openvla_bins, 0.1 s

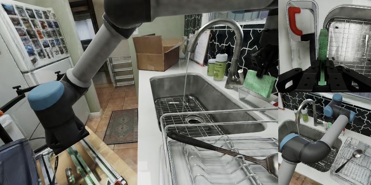R 475 -76 492, 9 89 45, -99 11 -2, 6. Camera 378, -12 -89 -43

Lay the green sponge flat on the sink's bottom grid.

117 136 143 133 134 139 0
